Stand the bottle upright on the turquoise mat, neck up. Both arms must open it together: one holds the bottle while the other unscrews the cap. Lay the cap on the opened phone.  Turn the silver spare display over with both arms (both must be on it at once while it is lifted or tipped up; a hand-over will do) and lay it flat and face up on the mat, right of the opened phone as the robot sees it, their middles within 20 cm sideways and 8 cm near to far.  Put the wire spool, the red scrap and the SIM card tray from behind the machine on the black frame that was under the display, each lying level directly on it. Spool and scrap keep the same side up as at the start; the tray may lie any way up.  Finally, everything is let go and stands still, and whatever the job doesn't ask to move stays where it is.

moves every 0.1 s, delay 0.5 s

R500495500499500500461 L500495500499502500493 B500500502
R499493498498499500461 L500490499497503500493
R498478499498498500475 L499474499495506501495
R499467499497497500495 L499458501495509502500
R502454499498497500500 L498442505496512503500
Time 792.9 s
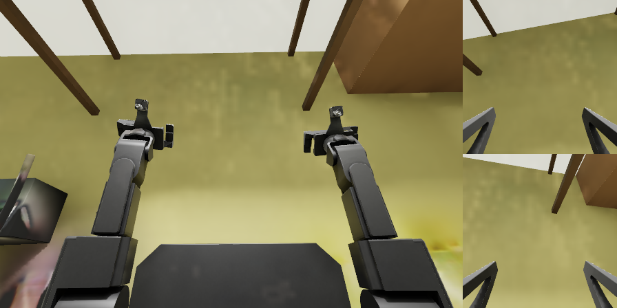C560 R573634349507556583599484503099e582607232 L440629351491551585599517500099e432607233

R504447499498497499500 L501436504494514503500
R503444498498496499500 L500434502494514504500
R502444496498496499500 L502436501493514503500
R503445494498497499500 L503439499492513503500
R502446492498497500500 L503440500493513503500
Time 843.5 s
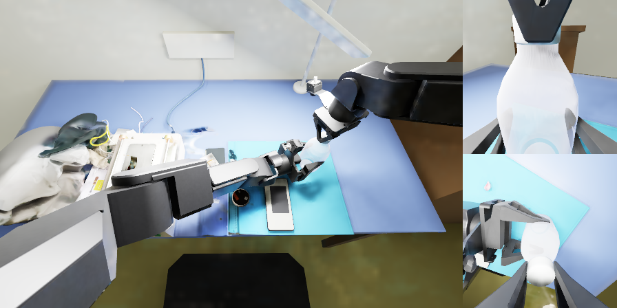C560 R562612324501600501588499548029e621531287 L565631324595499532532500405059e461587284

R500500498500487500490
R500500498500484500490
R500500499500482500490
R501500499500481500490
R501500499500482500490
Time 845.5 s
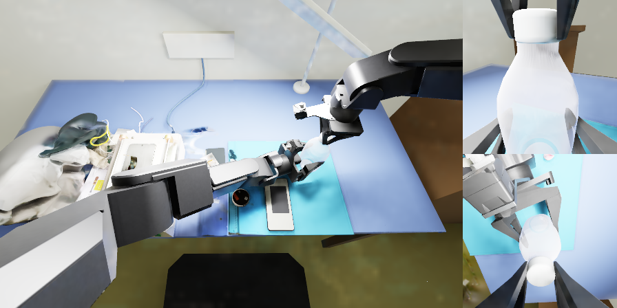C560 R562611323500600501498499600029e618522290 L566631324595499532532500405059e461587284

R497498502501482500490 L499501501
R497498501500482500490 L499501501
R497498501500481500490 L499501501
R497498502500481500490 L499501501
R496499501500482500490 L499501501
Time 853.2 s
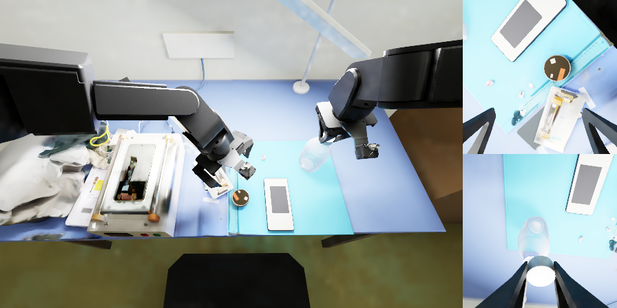C560 R557606315501600501401501489029e615520293 L503625306530595494429518432099e423541303

R472521476499499502490 L493508500504506508500
R474523477 L493510500504506507500e509505502
R476526480498499502490 L495509500503505506500
R480529485499500501490e482529501 L498510499501502504500
R484531489e483526500 L497512498501502504500
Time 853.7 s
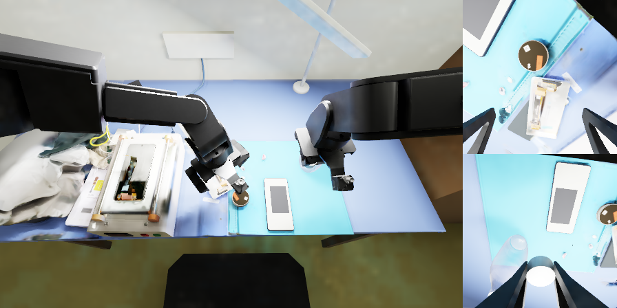C560 R546612303501600501401501490029e609534296 L497629304513599498420509441099e428540305

R488534495 L496512499
R492535497499502499490 L498510497
R497532498 L499509499
R496523500 L499507499
R496518501 L500506499
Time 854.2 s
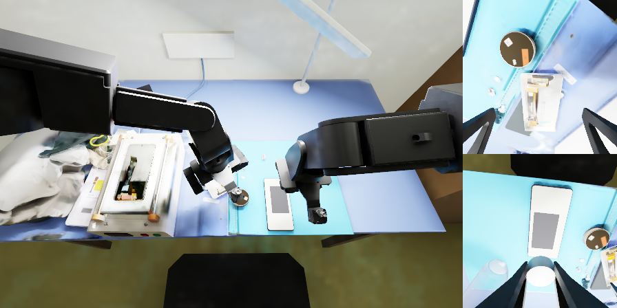C560 R538625293499600501400499490029e603550296 L494632304504600503414505449099e431540306

R496516502 L500505498
R497516501e490501505 L500505498
R497514501e490499506 L500505498
R497510504 L500505498
R497506509 L500503499
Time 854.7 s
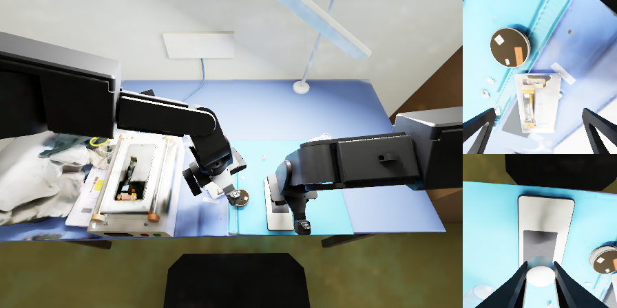C560 R536637291499600500400499493029e599558294 L493634304503600503414504449099e432542306

R497507507
R497508506
R497507505
R497505504
R497505503
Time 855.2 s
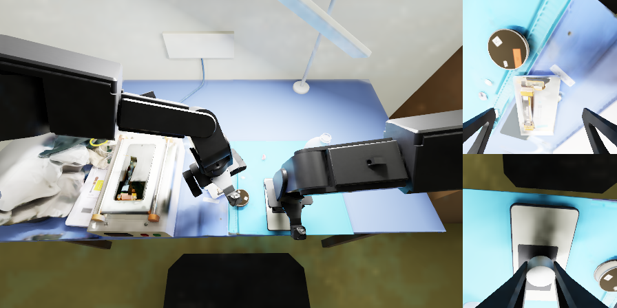C560 R536643290499600498400499493029e598560294 L493635304502600503414503449099e432542306

R496504503
R496503502e492497505
R496503502e492497505
R497502503
R497501503
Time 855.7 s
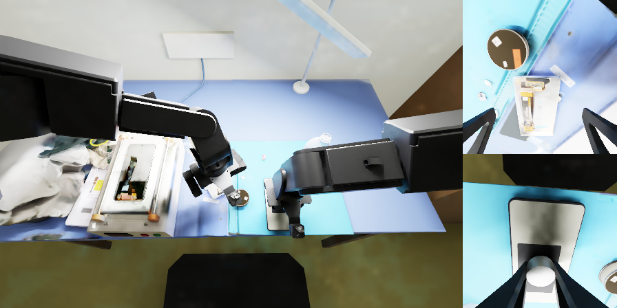C560 R536644291499600499400499493029e597560294 L493635304502600502414503449099e432543306

R498501503
R498501503
R498501503
R498501503501500500522 L501500500500500500484
R498501503501500500522 L500500500500500500484
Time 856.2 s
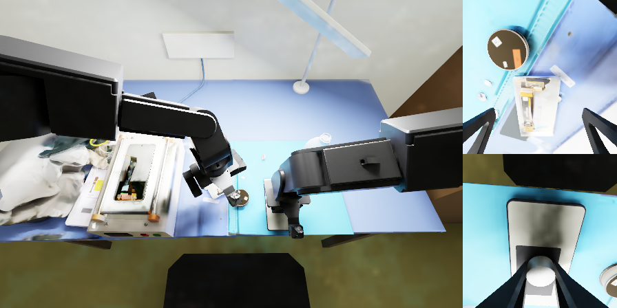C560 R536645291500600499400500492029e596560295 L493635304502600502414503449099e432543306

R498501503501500500521 L500499500500500500491
R499499501500501500504
hold
R500499502
hold
R500497502 L501502501
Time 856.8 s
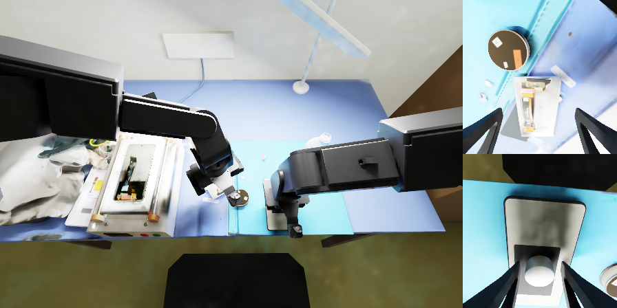C560 R535646291500600500400500492048e596560295 L493635304502600503414503449082e432543306

R501495501 L501505501
R501489500 L502510502
R500483500 L503513500499501500500
R498479502 L502514500
R496478501 L501512500
R497481499e502485506 L500511500
R498485498e502485506 L500508500
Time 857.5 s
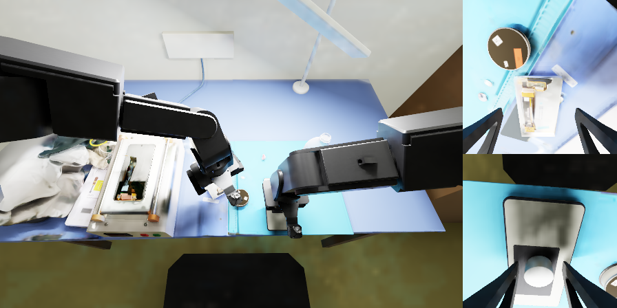C560 R536645291502600499400502493049e595560296 L493637304502600503414504449082e433544306

R500486503502498501500 L500507500
R501488498 L501506501
R500488495 L500507500
R500489498 L500505499
R500490498 L500504499
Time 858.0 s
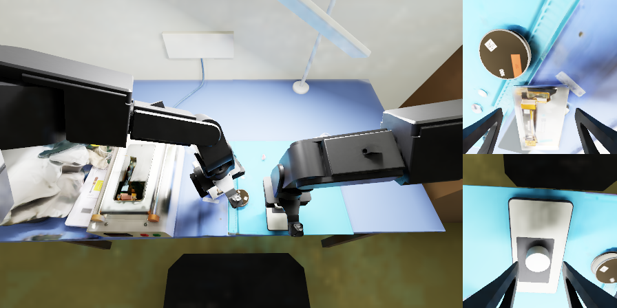C560 R535639292501600500400501494049e596557297 L494642304502600502414503449082e435547306

R501491498e501488504 L500504499
R500491499e501489504 L500503500
R502493503 L500502499
R501496498
R501496496
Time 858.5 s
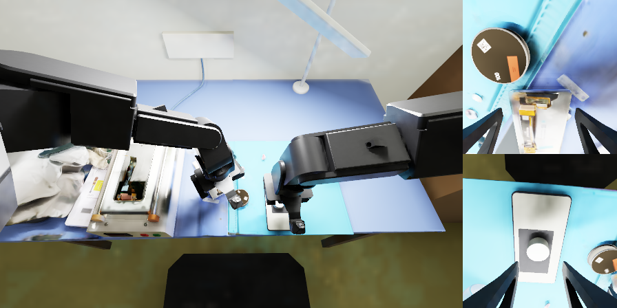C560 R535637292501600500400501493049e595554298 L494644305502600502414503449082e436548305

R501496496
R501497497
R501498498
R502499500
R502499500
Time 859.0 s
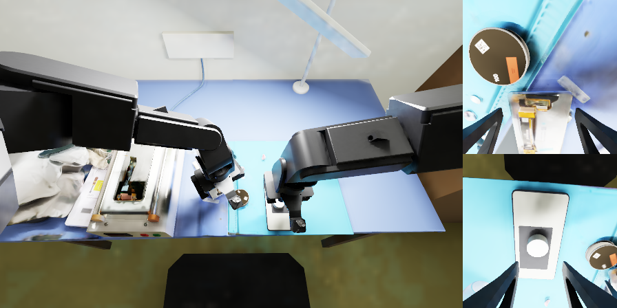C560 R534635292500600500400500494049e595552299 L494645305502600502414503449082e436549305

hold
hold
hold
hold
L500501500
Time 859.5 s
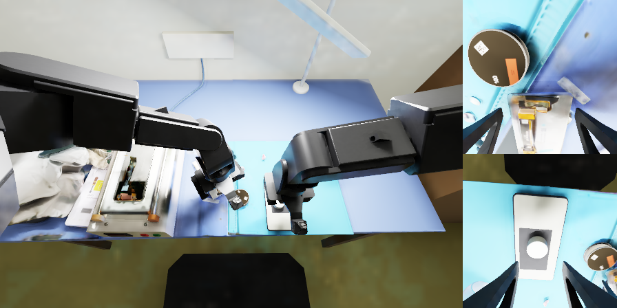C560 R535635291500600500400500493049e596552299 L494645304502600502414503449082e436549305

L500503500
L500505500500501500500
L500505500
L500505500
L500505500
L499503500
L500500500
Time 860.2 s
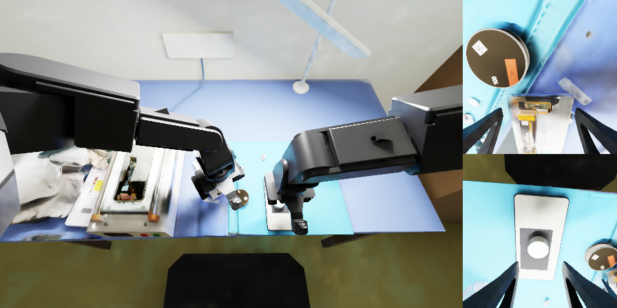C560 R535635291500600500400500493049e596552299 L494646305502600502414503450082e436549305

hold
L500499499
L500498499
L500497499
L499497499
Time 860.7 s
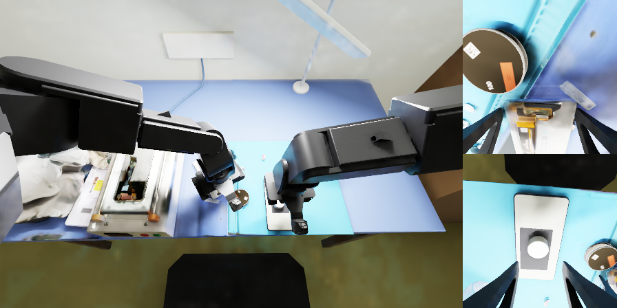C560 R535635291500600500400500493049e596552299 L494648305502600502413503451082e437550305

L499497499
L500497499
R500499500500500500540 L500497499500500499476
R500499500500500500540 L500497499500500499476
R500499500500500500529 L500497499500500500487
R500499500500500500510 L500497499500501500490
L501497499499501499490
L501497501500500499490
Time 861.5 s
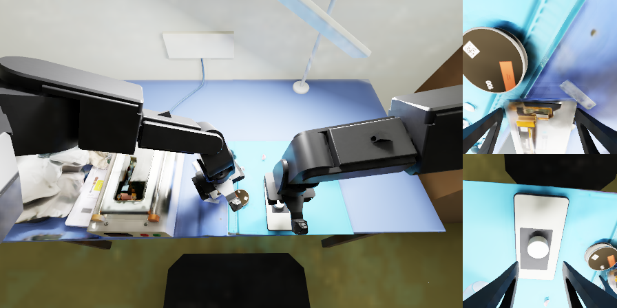C560 R535635291500600500400500493063e596552299 L495648305502600503413504450071e437550305

L500497502
L499498502
L499498502
L500496501
L500494500
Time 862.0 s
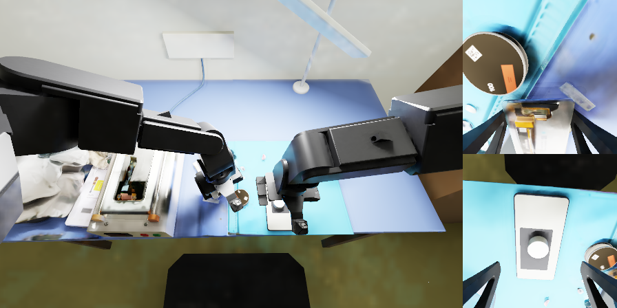C560 R535635291500600500400500493091e596552299 L495648304503600502413503451069e437550305

R500499500499500501500 L500491501
R499497500498502504500e505489501 L501487502
R501495501497505506500e510487500 L502483506
R503493502495507508500 L503479508501500498490
R503493501493508510500 L503479507501499496490
R502491501492510512500 L503478506499498492490
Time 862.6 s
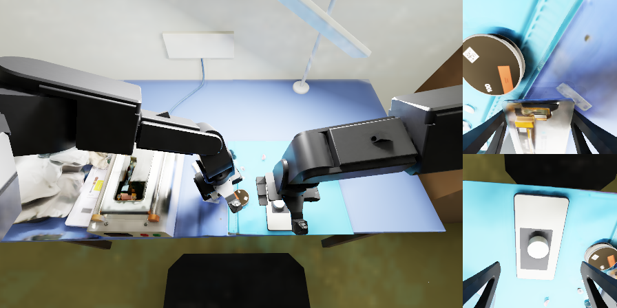C560 R535635291499600499400499493091e597551299 L494647303502600502413503451069e436550305

R500489504492511514500 L503477503498497489490
R501490505492511514500 L503475505498496486490
R502493503491511513500 L505475505497496483490
R502494503491511513500 L504476504497495482490
R503496503491512512500 L504476503497495482490
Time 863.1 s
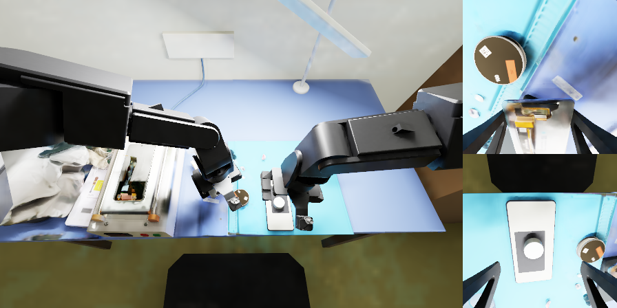C560 R534631290482598490402482505091e605547295 L494641302507600498414505450069e431546304

R504497505491512512500 L505477500496495483490
R502496506491511513500 L506479498496495483490
R503497507491512512500 L507481497496496482490e474508481
R503497508491512512500 L505484493494496482490e475511479
R502498507491512512500 L506485491494494482490
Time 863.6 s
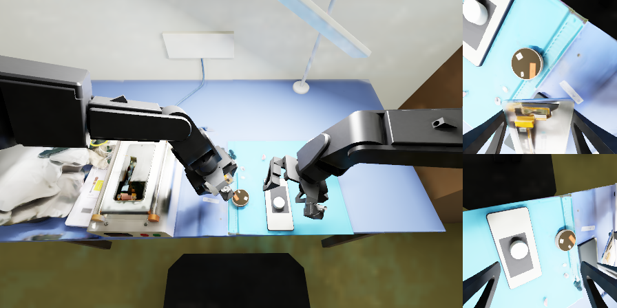C560 R533624291455587481412459524091e617544287 L496631302535593493423525442069e418544299

R501499507491512512500 L507484493495495483490
R500499507490512513500 L507483492495496483490
R500500508490512513500 L508485492495495483490
R499502509491511512500 L507486492495495483490
R499503508491511512500 L507487490494496483490
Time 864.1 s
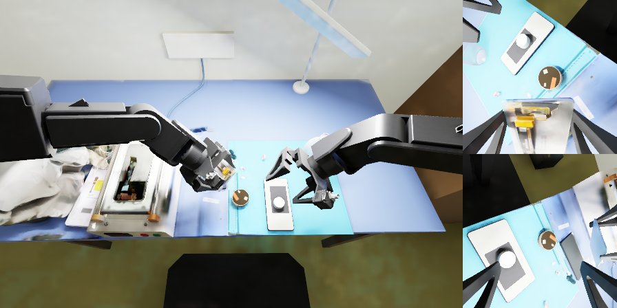C560 R531620292433571478428446542091e624546280 L499622301561578490437541434069e406545292

R497503507491512512500 L508486490494495483490
R497504506490512512500 L509486491494495483490
R496505505490511512500 L510486489494496482490
R495506506491511512500 L510488490494495483490
R497507504494507507500 L505494493496497490490
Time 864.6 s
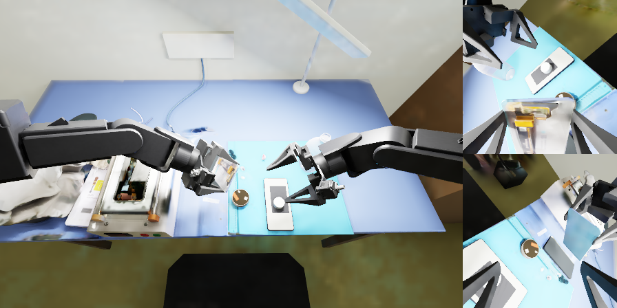C560 R528615294413546482454438564091e627551273 L503613297585552489459552425069e399550284

R496508502495506506500 L504495493496498492490
R492503504495506509500 L506491496497497489490
R491506501494506508500 L506493494496496489490e500517487
R493506501495504505500 L504498494497498494490e500513490
R494504503496503505500 L505496496498498494490
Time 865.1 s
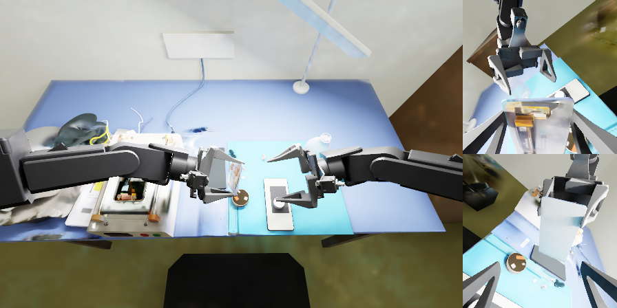C560 R526614295404526491477441577091e628557269 L508607293596527492478554419069e396556278

R493504504496504506500 L506493498498498493490
R492506502496505506500e493517493 L506495495497498492490
R493506500496504505500e494515493 L506496495497499494490
R494505501496504504500 L507497496498499495490
R494504503497503504500 L507495498499499494490
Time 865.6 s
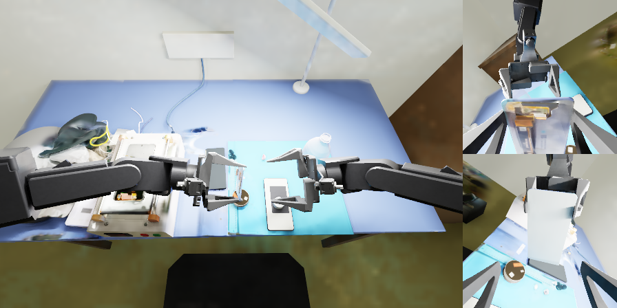C560 R524614296401514497490445583091e627561266 L509604291599512495490553416069e396562274

R495504502498502503500 L505498497498499496490
R496506501 L504500499
R497504502 L503499501
R497504502 L503499501
R497504502 L503499501
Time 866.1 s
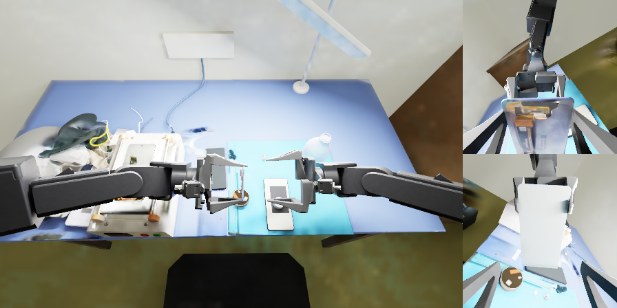C560 R523614296400507502499449586091e626565264 L511602289600502497497551414069e396564272

R497503500 L503499501
R498501500 L502500501
hold
hold
hold
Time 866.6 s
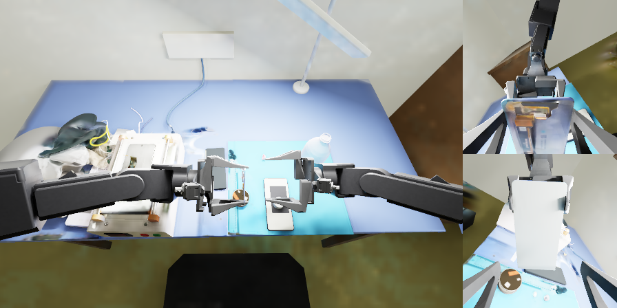C560 R522615297400506503500450586091e626566264 L511602289600501498497550414069e397566272

hold
R496500500
R493500500
R485501499
R482501499499501500500
R485500498
R489499497
R490499499
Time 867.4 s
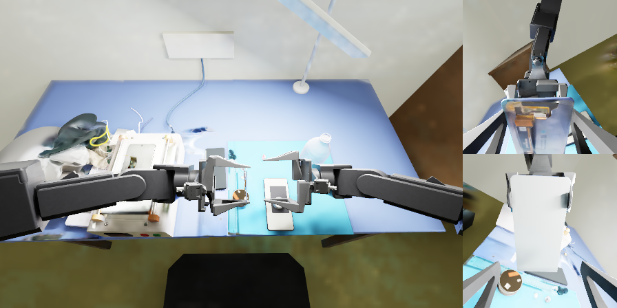C560 R521615297400505503500450587091e624567265 L512602288600500498498550413069e397566272

R489499498499500500500
R490498498
R492499498
R494498498
R493498498
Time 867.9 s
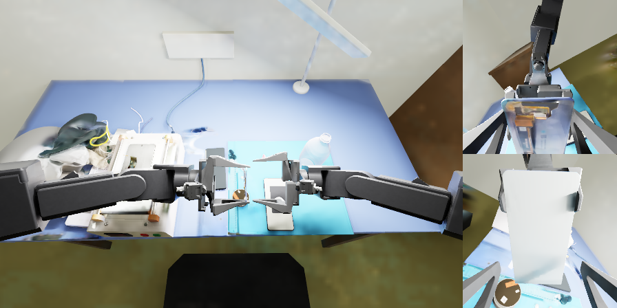C560 R515616297400506505501451587091e621570266 L512602289600500498498550413069e397566272

R493499498
R494499498
R497499498
hold
hold
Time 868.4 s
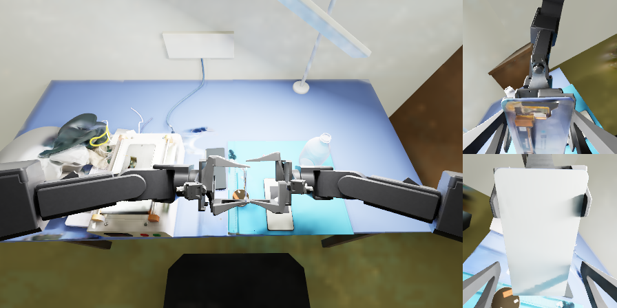C560 R511616297400506505502451587091e619572267 L512602289600500498498550413069e397566272

hold
R500500499499500500467
R500500499499500500467
R500500499500500499480
R500499499500500499491
R500499500500500500491
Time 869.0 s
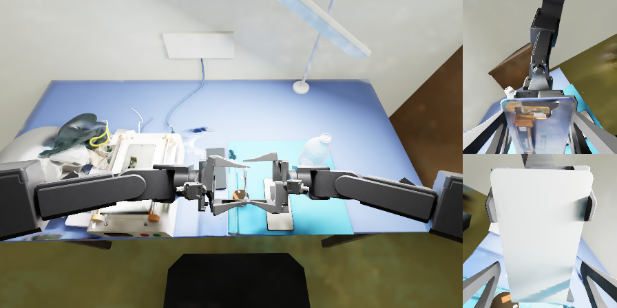C560 R509616297400506505502451587091e618573267 L512602289600500498498550413069e397566272

R500498499500500500491 L500498499
L500498499
L500498498
L500498499
hold
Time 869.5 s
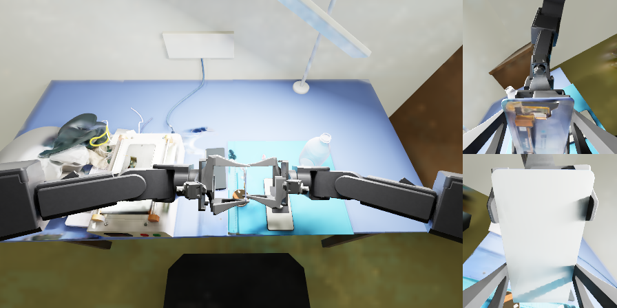C560 R509617297400506505502452588068e618573267 L512602289600500498498550413069e397566272

L500499499500500500520
L500499499500500500520
R500498499 L500499499500500500515
R500498499
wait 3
L497499499
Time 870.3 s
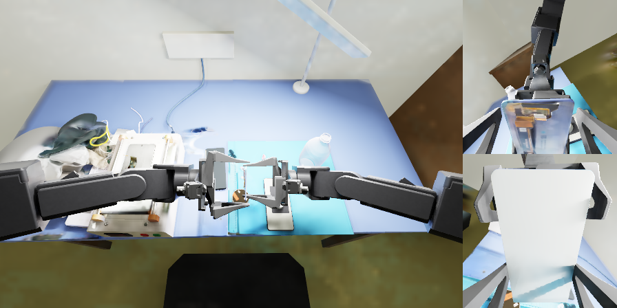C560 R509617297400507506502452588068e618573267 L512602289600501498498550413086e397566272

L495499499
R501499500 L489500500
R503499500 L482501501500500502500
R507499500 L479503502501500506500
R511499500 L481503504501500509500
R518500500501500498490 L487504505502500513500
R522501500501499497490 L491503509503500517500
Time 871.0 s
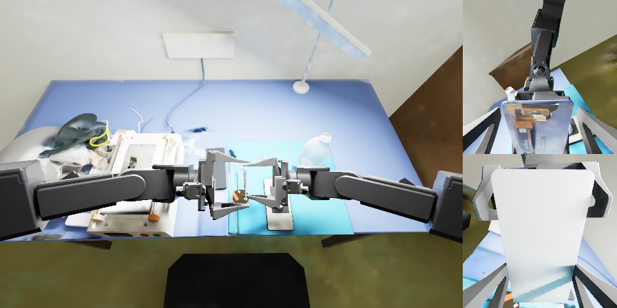C560 R509617297400506506502452588068e618573267 L511602289600500498498550413087e396566271

R524500500503497494490 L496504507502501518500
R525500502506495491490 L500506506502501518500
R525497505508493488490 L503508506502501518500
R525496506509492485490 L505508505502502518500
R524496504510491485490 L509506505503503518500
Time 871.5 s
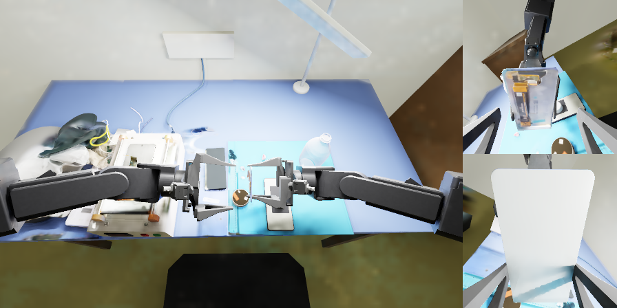C560 R513616296400506505502452588068e620571267 L504606289599516499491548413087e392561269

R525497503510490485490 L509506505503502518500
R525498503509491485490 L508507505502502517500e517499519
R525498505510491485490 L508508504502502517500e519500519
R524498505510491485490 L509508508502501518500
R524499505509491485490 L509506512503502518500
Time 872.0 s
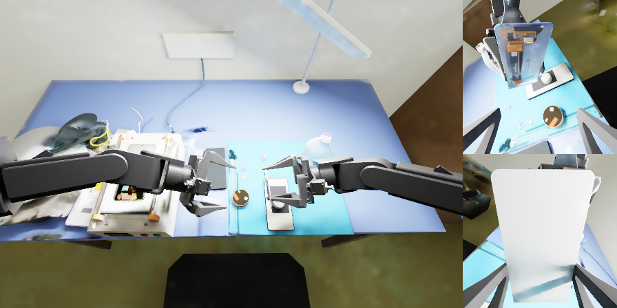C560 R524617295404527493479445581068e626560268 L503614291585553499473541413087e394556276

R524500504509491485490 L508508512503502518500
R524501504509491485490 L504514511502500520500
R524501504510491485490 L503515512502500520500
R523501504510491485490 L504513512502501520500
R523503504509491486490 L503513514503500520500
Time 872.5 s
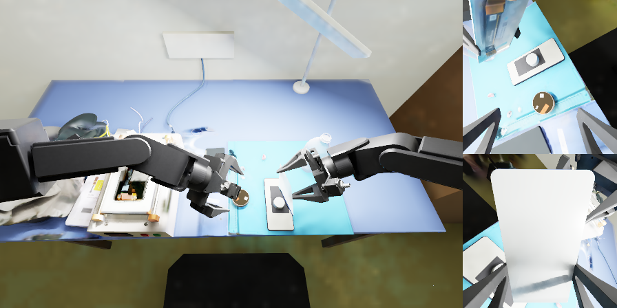C560 R535619295417553483450443566068e630550270 L506619291563578498459531414087e404556285

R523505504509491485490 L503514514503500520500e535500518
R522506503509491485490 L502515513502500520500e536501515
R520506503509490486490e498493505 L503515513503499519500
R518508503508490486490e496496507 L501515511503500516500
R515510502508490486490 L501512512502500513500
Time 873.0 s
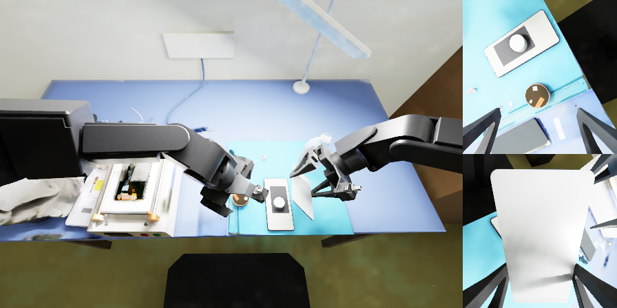C560 R546622295438576481426451546068e631543273 L508626292532595498450515414087e419556295

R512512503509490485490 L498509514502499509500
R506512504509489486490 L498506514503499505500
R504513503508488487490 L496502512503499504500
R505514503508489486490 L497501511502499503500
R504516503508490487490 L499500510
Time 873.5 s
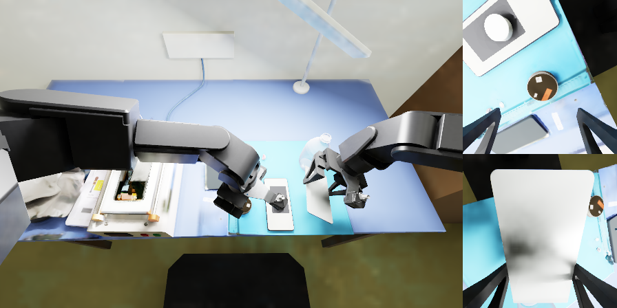C560 R559629296464592485409469527068e629540276 L510633292505600498447501415087e434558301

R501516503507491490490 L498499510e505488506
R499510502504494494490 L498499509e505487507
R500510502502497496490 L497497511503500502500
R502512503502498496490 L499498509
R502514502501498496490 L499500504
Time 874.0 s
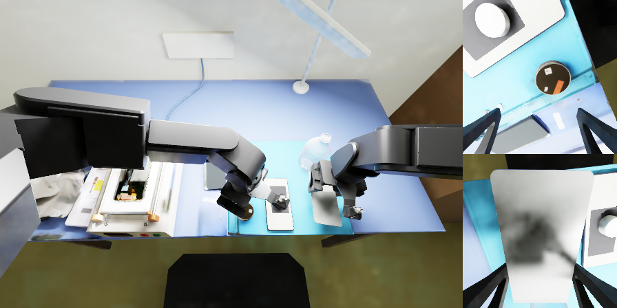C560 R564637296491600495401492508068e623542282 L510635293501600499448499415087e438558302

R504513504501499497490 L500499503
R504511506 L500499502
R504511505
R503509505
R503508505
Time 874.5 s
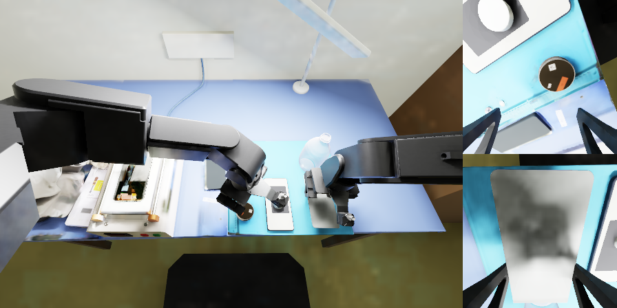C560 R563642296498600499400498500068e619545285 L509635295499600500448500415087e439556303

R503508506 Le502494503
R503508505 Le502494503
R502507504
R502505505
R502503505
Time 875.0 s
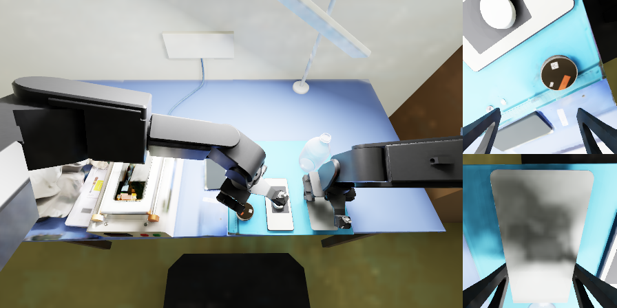C560 R563645296498600499400498500068e617548286 L509635296499600501448500414087e439555304

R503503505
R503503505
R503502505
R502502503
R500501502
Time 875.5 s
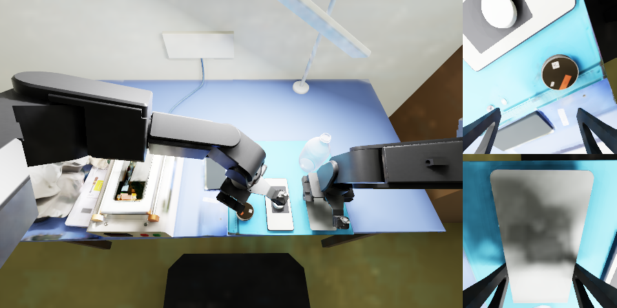C560 R564647296499600499400499500068e617548286 L509635296499600501448500414087e439554304

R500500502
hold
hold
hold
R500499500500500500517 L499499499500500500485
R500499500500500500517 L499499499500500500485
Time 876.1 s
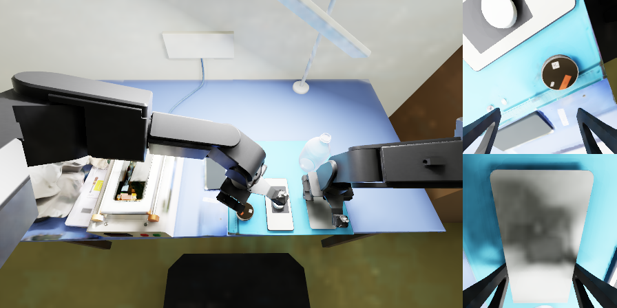C560 R564648297500600500400500501068e616549286 L509635296499600501448500414087e439554304

R500499500500500500513 L499500500500500500492
hold
hold
hold
hold
R500497500 L501496496
